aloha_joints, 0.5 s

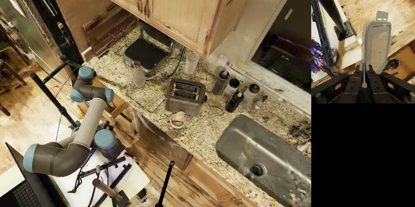R joints -150 -122 131 -96 -74 -118, 112 299 206, -19 20 -96, 55 83 7, 3. Camera -110 -497 1435, 35 30 -89, 65 -76 0
[-2.613, -2.123, 2.291, -1.671, -1.293, -2.053, 0.03]

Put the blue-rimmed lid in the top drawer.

[-2.583, -2.125, 2.303, -1.677, -1.276, -2.050, 0.00]
